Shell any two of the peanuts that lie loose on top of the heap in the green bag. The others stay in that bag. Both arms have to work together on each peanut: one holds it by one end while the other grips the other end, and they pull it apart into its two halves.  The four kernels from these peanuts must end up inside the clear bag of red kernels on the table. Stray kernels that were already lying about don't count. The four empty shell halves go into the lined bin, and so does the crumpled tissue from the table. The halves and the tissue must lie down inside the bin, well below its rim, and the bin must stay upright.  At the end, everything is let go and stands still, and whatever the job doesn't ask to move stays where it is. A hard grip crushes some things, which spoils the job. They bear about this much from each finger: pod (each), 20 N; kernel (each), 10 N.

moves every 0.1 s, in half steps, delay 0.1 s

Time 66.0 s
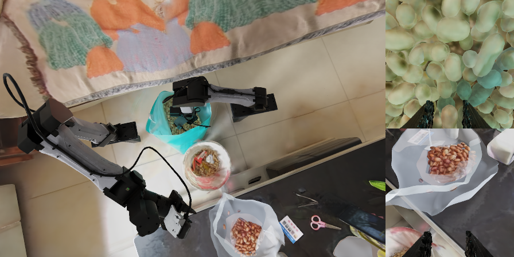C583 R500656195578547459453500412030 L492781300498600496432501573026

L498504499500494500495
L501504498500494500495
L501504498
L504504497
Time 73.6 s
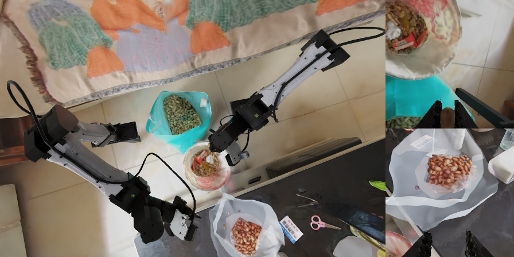C583 R505654190582542461464485408030 L520675248467584456429448452013

R564450468430444494500 L567396337476426546500
R567450470428442493500 L562390328471428548500
R568458472430444494500 L559400316468434545500
R570470473432444495500 L560412310468438540500
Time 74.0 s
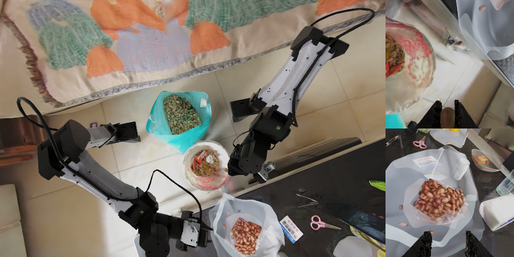C583 R515648183591530471485458410030 L535664226477576439463435433013

R574488475438448495500 L562426306468446536500
R576500474444452496500 L563432302466450530500
R575516476454460499500 L561442308466458526500
R575526477461466499500 L560450314466464522500
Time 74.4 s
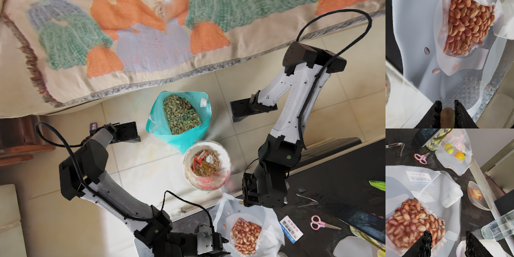C583 R528645176597521484502434425030 L547659201489569429491428431013

R564532486471472500500 L554456337467472518500
R555538490479474503500 L547458356468476516500
R539538501487480505500 L534458390472482513500
R529536509493482506500 L526458411475486511500
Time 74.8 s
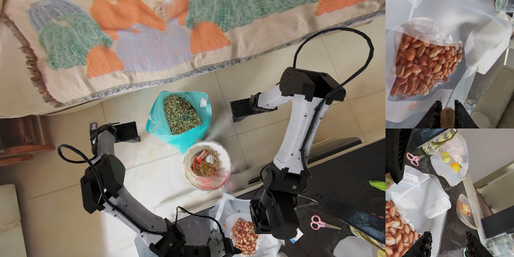C583 R538646169598516490507421439030 L554659181496564424505424435013

R518534519499486506500 L519462436479490508500
R512532521504488506500 L516466448480492506500
R510532522506490507500 L513470458482494505500
R510532522506490505500 L513472458482494505500
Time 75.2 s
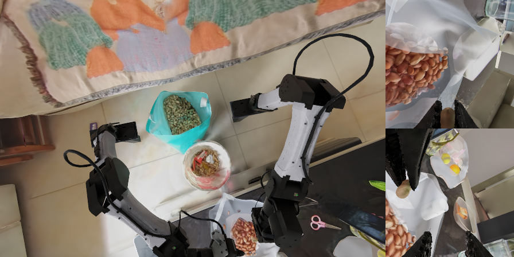C583 R540647168598516492508419442030 L556658177497562422508422438013

R510530520506490505500 L512474459482496505500
R510530520506490505500 L512474459482496505500
R508528517506492505500 L510474465485496504500
R505520513505494504500 L504476473488498503500
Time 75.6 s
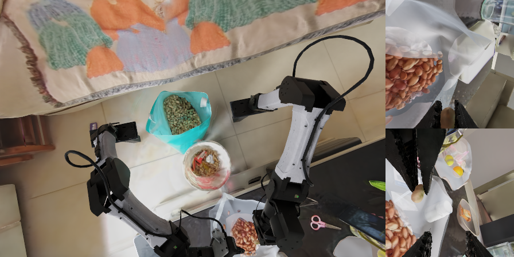C583 R540649169598517495511420442030 L557657174498560420510421440013

R499508506 L499480484490500502500
R499502502 L497490492495500502500
hold
hold
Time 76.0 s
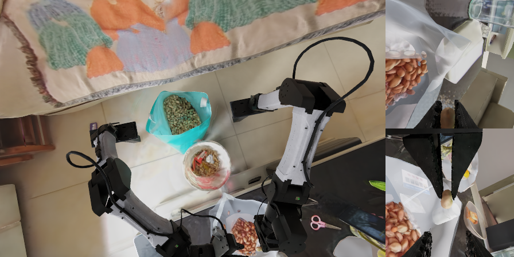C583 R541651171598519497513421441030 L557654171498556417511418444013

L499504502
L499504502
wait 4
R505502498
R512504499496498498500
R529508500495496497500
R540512503493494497500
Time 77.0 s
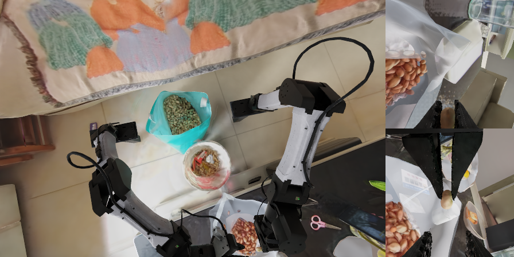C583 R542651170598518497513420441030 L557654171498556417512418444013

R548512507493492497500
R546510510494494495500
R539504507495494496500
R531502504498496495500
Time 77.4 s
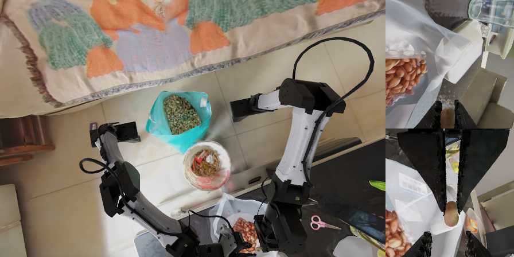C583 R549653171599517500514418444030 L557654171498556417512418444013

R524498500
R517500501
R512498503
R507496503
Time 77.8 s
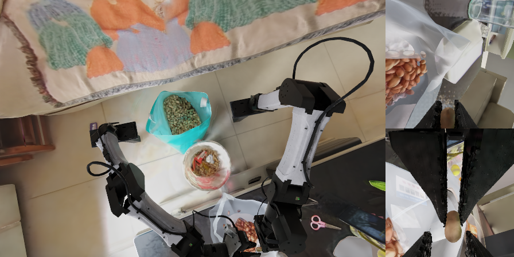C583 R552654171599515502514417445030 L557654171498556417512418444013

R505498503503500499495
R504500502503500499495
R504500502503500499495
R504500502503500499495
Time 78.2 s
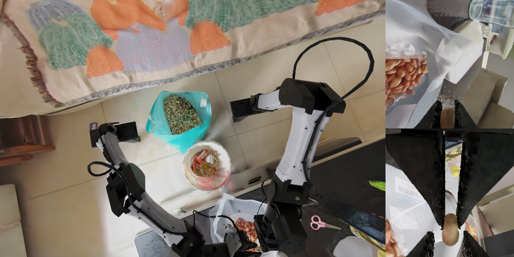C583 R552654171599515502513417446026 L557654171498556417512418444013

hold
hold
hold
hold
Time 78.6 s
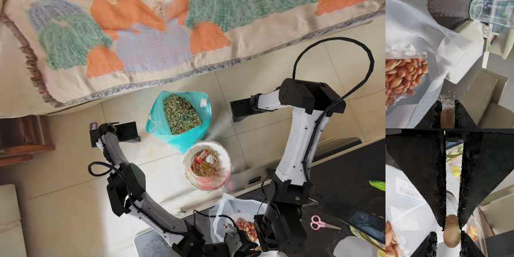C583 R553654171599515502514418445022 L557654171498556417512418444013

hold
R499498497498500499495
R499498497498500499495
R499498497498500499495
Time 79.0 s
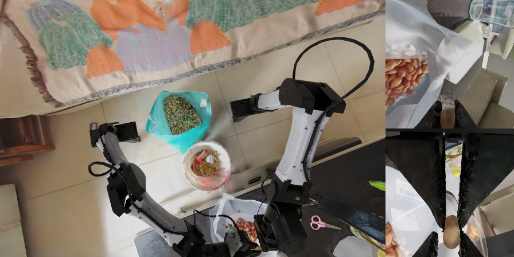C583 R553654171599515502514418444019 L557654171498556417512418444013

R498500499498500499495
R498500499498500499495
R500500500500500500495
hold
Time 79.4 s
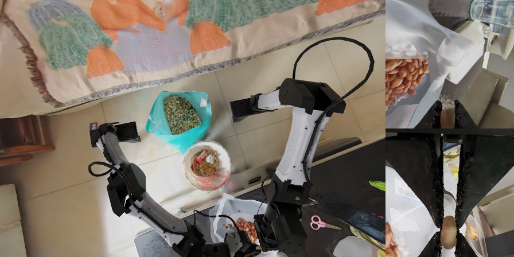C583 R553654171599515502513418445014 L557655172498556418511418444013

hold
R500500500500500500507
hold
hold
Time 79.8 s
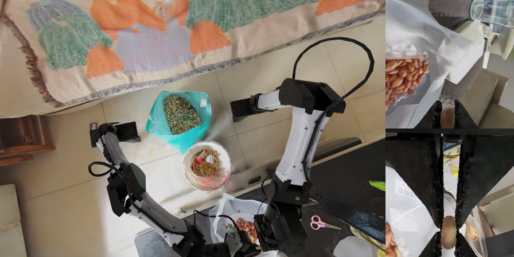C583 R553654171599515502513418445013 L557655172498556418512418444013

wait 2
R498500499 L503498499
R496500500
R494500499 L507500499
R489500499 L509500500
R487500500 L513500500
R485500500502502501500 L515502500498500499500
R482502500521510503500 L518510500496508489500
